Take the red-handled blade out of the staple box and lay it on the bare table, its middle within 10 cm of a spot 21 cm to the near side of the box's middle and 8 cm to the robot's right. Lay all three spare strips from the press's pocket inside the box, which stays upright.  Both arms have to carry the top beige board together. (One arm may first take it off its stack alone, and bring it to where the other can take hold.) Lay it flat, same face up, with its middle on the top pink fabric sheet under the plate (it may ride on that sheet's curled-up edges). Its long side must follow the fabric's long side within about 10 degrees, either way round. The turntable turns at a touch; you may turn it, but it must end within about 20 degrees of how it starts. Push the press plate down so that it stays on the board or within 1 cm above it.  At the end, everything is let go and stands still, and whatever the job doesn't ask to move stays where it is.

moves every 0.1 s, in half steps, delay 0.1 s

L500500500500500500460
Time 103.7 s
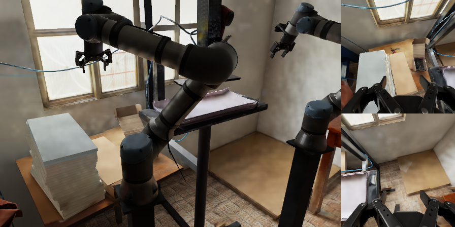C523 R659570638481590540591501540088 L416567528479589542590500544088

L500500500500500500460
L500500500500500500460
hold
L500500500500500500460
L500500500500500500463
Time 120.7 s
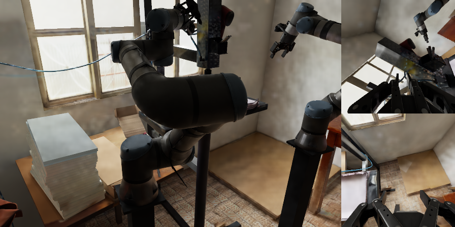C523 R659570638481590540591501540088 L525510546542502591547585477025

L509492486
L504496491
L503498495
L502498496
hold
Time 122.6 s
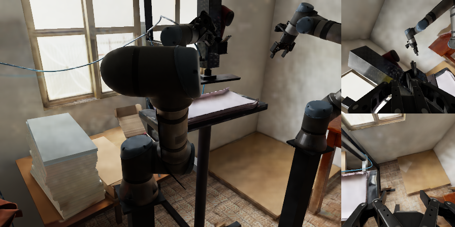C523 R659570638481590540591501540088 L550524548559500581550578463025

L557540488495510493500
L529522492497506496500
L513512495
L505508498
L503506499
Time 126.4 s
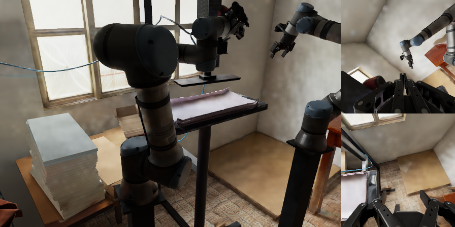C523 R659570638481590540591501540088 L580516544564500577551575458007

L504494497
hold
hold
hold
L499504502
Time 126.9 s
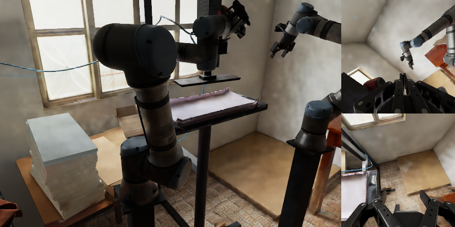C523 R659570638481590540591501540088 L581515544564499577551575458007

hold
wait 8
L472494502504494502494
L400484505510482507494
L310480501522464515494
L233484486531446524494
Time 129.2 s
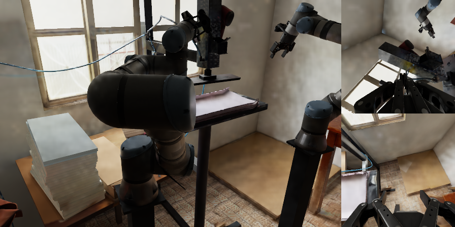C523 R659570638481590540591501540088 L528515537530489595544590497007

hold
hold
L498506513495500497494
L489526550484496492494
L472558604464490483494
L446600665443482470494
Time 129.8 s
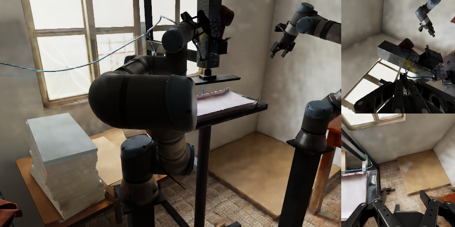C523 R659570638481590540591501540088 L527516539529491595545589495007

L414652723421470457494
L424632688433474465494
L394676713420464454494
L418636656439472466494
L381690680424458454494
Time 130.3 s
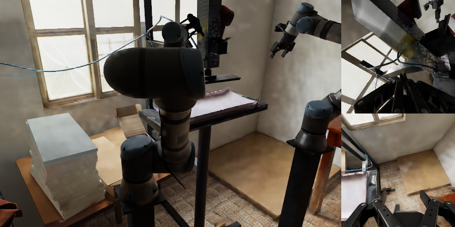C523 R659570638481590540591501540088 L516535567517520596562574474007

L406650634441466465494
L366712657423450453494
L394668617440460464494
L352730630422444451494
L383682594439454461494
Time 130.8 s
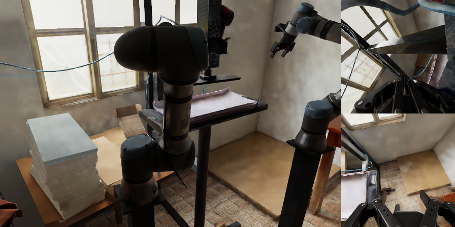C523 R659570638481590540591501540088 L500562590506551586581548467007

L342742597422438451494
L378690568440450464494
L344746560423434456494
L381690540441448467494
L351738523426432460494
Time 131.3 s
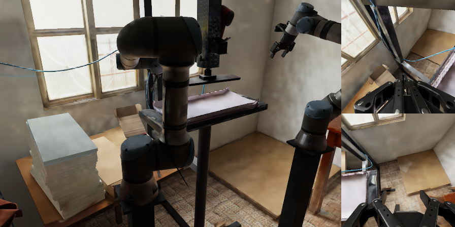C523 R659570638481590540591501540088 L479594603498578563597518481007

L387682512444446468494
L365722494433432465494
L356744472424424463494
L384698473439438470494
L383704457434434470494
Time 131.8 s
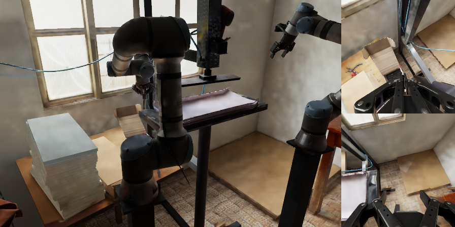C523 R659570638481590540591501540088 L459626604499595532599497512007

L397690446437438474494
L408672442441442476494
L429636450451454481494
L453592464468468489494
L473554478481482493494
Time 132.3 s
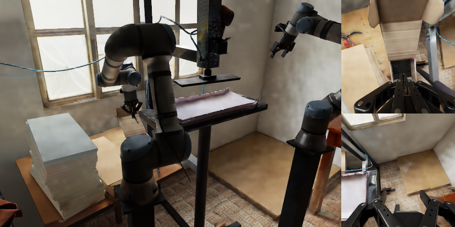C523 R659570638481590540591501540088 L444653597507600502590493543007

L487528489490490497494
L495514496495496497494
L498508499
L500504500
hold
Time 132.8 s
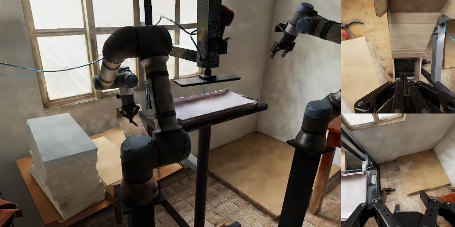C523 R659570638481590540591501540088 L441658594509599496587494548007

hold
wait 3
L504520502497500501494
L514576503488498503494
L530648499476498504494
L546712491465498508494
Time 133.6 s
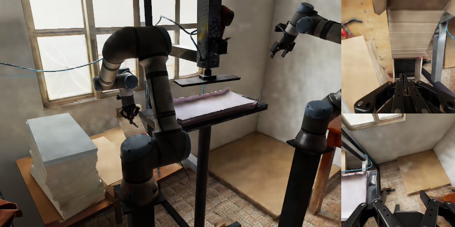C523 R659570638481590540591501540088 L442662595510599494587495549007

L553740482463498508494
L551714478467500508494
L538656481477500507494
L525596485487500505494
L513552491492500503494
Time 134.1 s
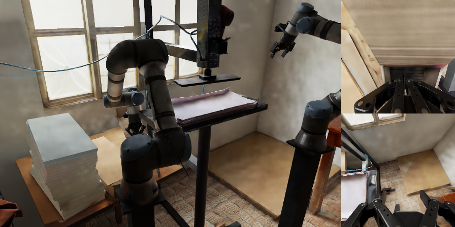C523 R659570638481590540591501540088 L448692593506597477587506550007

L506524496
L503512499
L502504501
hold
hold
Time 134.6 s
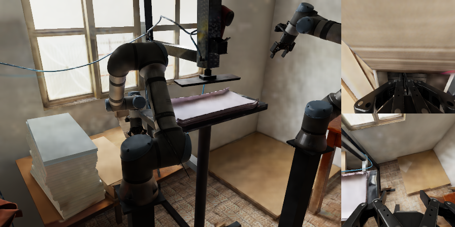C523 R659570638481590540591501540088 L449697592506597475586508550007

hold
L500498500500500500520
L500500500500500500520
L498500499500500500520
L498500499500500500520
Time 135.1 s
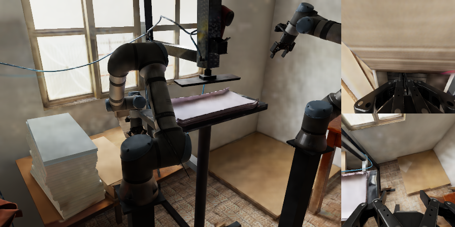C523 R659570638481590540591501540088 L450697592505597475586508550012

L500500500500500500510
hold
hold
L494476504505500498500
L479420512513500495500
L462348519526500493500
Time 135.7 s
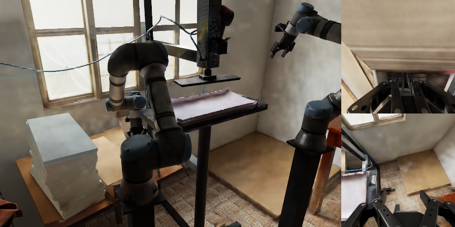C523 R659570638481590540591501540088 L449696592506597475587508549027

L448284519536500491500
L446258514540502491500
L454286507537502493500
L469346500527502495500
L481404498517502497500
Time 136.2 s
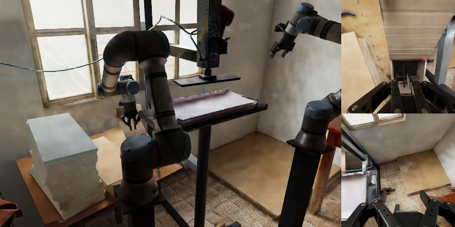C523 R659570638481590540591501540088 L443668595510599491587496549027

L491450496508500497500
L496476498
L499488497
L500494500
hold
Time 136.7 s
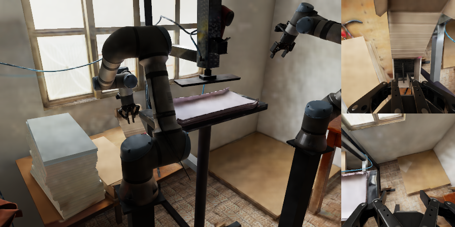C523 R659570638481590540591501540088 L441659594511599496587492549027

hold
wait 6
L505494503504502502500
L523468513513506506500
L549428526526514510500
L586376538541522516500
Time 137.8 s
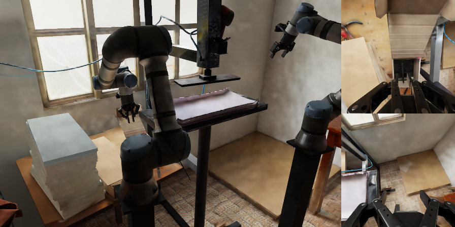C523 R659570638481590540591501540088 L442657595510599498587492548027

L625320545559532520500
L666268543575540523500
L639306530564534520500
L667272512574538521500
L626330501555528515500
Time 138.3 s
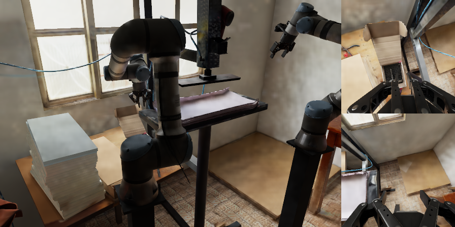C523 R659570638481590540591501540088 L459632602502596526594489532027

L663286479569536518500
L627336477554528513500
L668284448570538516500
L632332453555530511500
L671282414572538513500
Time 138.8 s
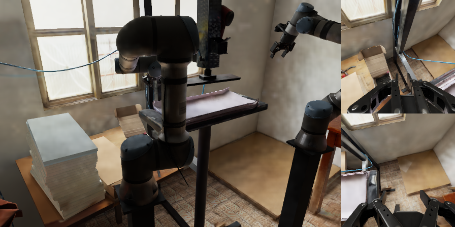C523 R659570638481590540591501540088 L481603600501583556599491512027

L632332426556530509500
L664288382573538511500
L626340401556530507500
L652302352573536509500
L617352379556528507500
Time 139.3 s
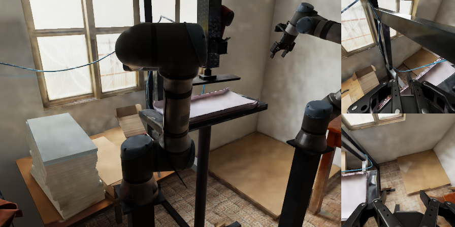C523 R659570638481590540591501540088 L503574587509560579600496492027

L636322330570534507500
L601366365554526504500
L613344317567532504500
L613338281574536503500
L589372317561530503500
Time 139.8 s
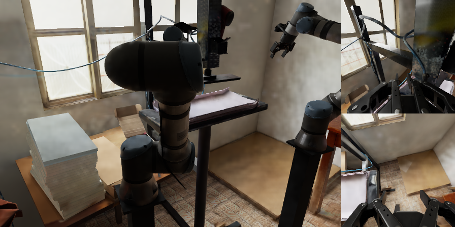C523 R659570638481590540591501540088 L521549565521532592597504476027

L581376297564530502500
L567392299560528500500
L554406311555526498500
L540428344543520499500
L526454392530514499500
